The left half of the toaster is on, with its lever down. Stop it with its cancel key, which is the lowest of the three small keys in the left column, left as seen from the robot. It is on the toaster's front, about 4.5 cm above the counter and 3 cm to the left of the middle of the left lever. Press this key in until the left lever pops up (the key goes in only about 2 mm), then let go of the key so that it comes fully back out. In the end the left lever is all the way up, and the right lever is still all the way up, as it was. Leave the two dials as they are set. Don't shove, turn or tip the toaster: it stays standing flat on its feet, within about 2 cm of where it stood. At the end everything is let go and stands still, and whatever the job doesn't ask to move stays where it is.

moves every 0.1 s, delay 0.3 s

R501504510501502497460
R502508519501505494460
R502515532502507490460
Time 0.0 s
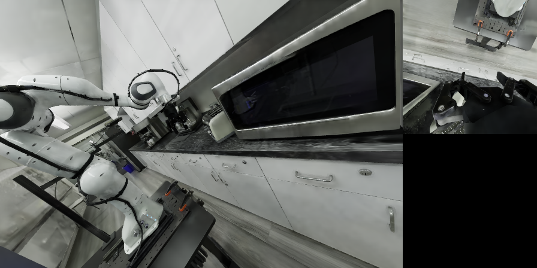C518 R439540409496598483414505550087e352438350

R503518536503509488460
R504518539504509486460
R504518537504509487460
R505518538506510487460
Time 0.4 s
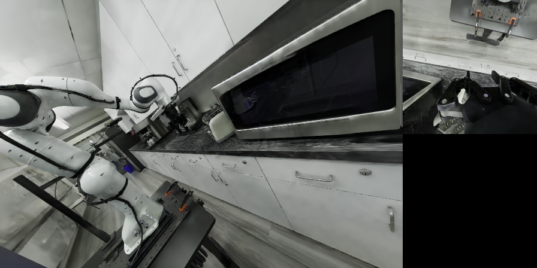C518 R440546422509599487422515560049e353438354

R505518538507510487467
R505517538508510487477
R504517538508510488487
R506517538509510488500
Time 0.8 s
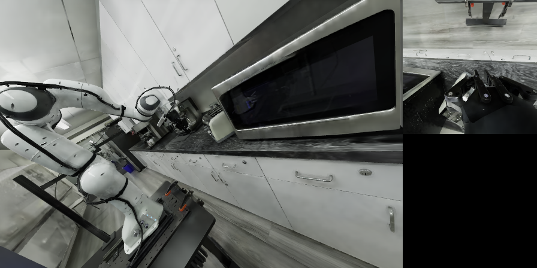C518 R442552436524597492433522571013e356438359

R506517539509509488500
R505517540510509489500
R506517539510510490500
R507516539511510490500
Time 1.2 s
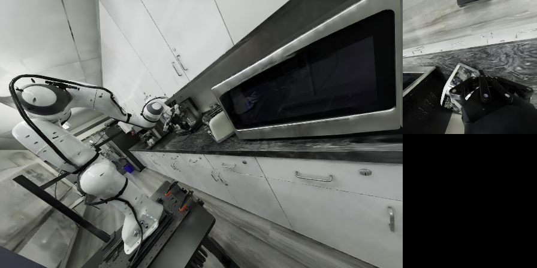C518 R443559452539592500448522582000e363439367

R505517540511509490500
R504516541512509491500
R506516540512510491500
R506513534510508493500
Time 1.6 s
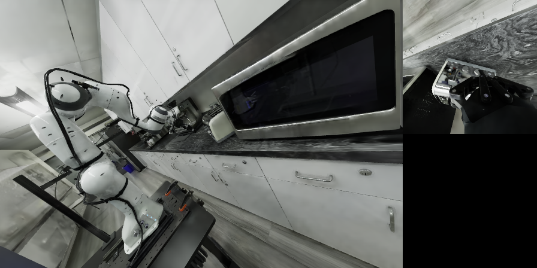C518 R444566468551586508463514592000e371443377

R504512529508506494500
R504507520506504496500
R504505515504503497500
R502502507502502499500
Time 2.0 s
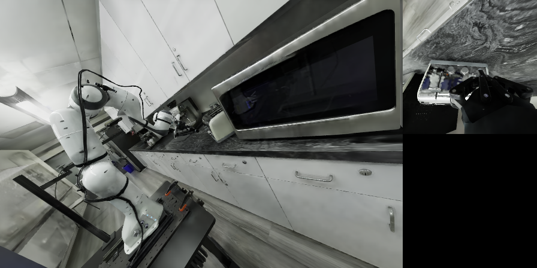C518 R445572482560579513475503597000e377448387

R501500502
hold
hold
R507512500
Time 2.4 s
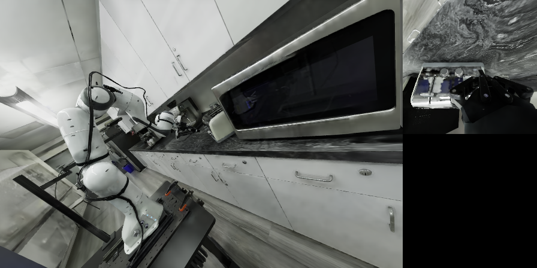C518 R446573486562577514477500597000e379451391

R513523500
R511521502
R511514504501501500500
R511509503
R510512501
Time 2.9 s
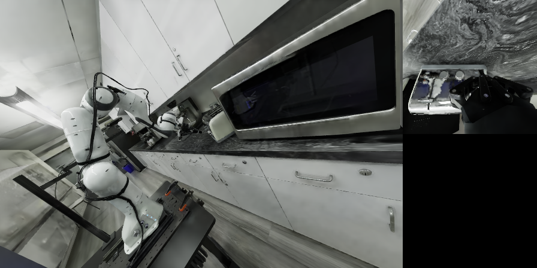C518 R450581485562577514478501597000e381453394

R510511503
R510503504
R510504503
R506505502
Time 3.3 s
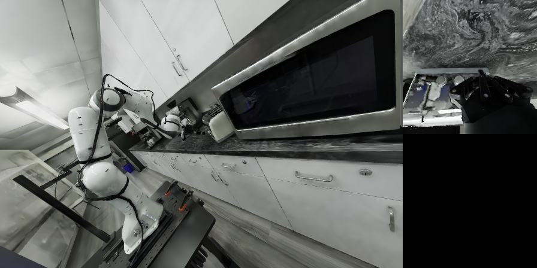C518 R453584486562577513479500598000e385457397

R505502502
R506499502
R507500502
R507502502
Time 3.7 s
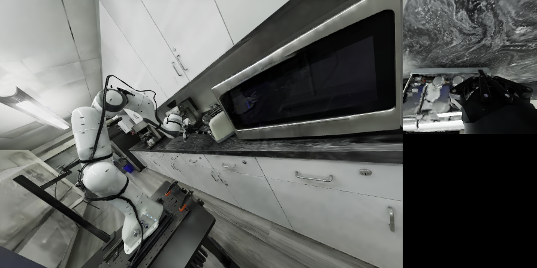C518 R456585487563577513479500598000e386458398

R507501503
R506500502
R504500502
R504500501
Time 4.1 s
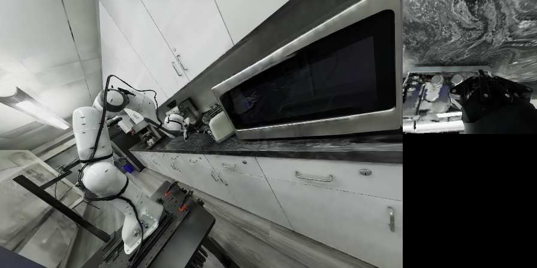C518 R458585487563577513479500598000e387459398

R504500501
R504500501
R504500501
R504500501
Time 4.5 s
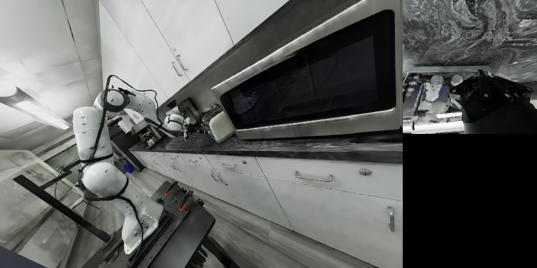C518 R458585487562577513479500598000e387459398

R504500501
R504500501
R491497499500501499540
R478494496500501499540
R464483492500500500540
R461475490500500500540
R466469489500500500540
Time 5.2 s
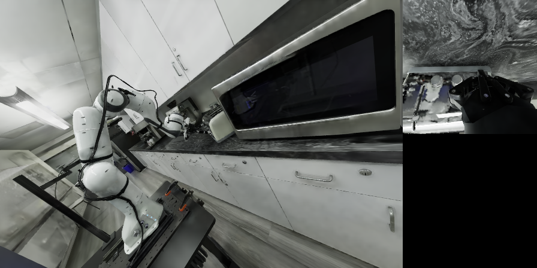C518 R455585487563577513479500598013e385457396

R468470491499500500540
R476476494499501500540
R485482495499501500536
R494494497500500500526
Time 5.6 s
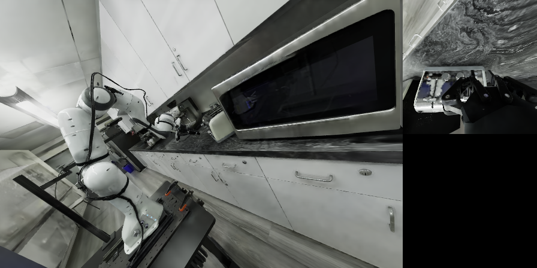C518 R440573484563576514479500598051e376450390

R498499498500500501517
R500501499500500501507
hold
hold
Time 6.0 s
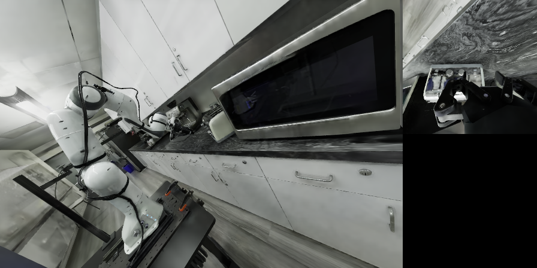C518 R436569483563576513479500598087e372446386

hold
hold
hold
hold
hold
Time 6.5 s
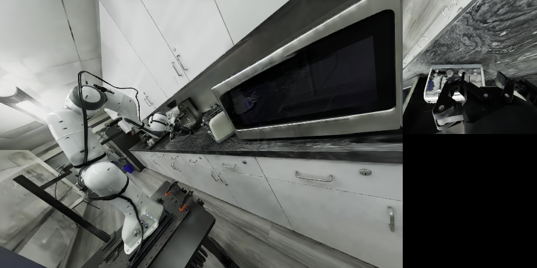C518 R436569483563577513479500598087e372446386

hold
hold
hold
hold
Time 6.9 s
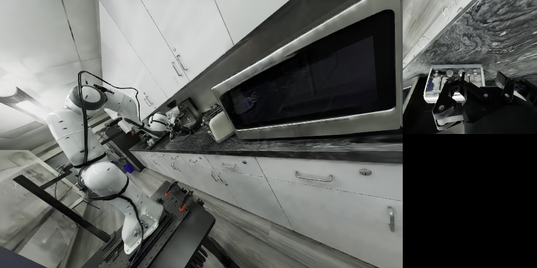C518 R436569483563577513479500598087e372446386

hold
hold
hold
hold
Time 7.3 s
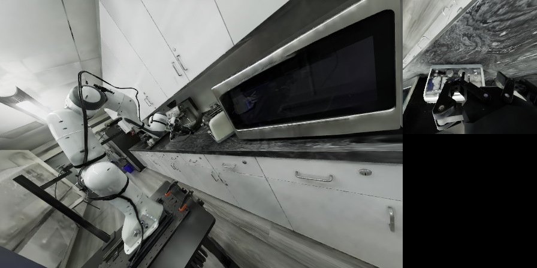C518 R436569483563577513479500598087e372446386

done
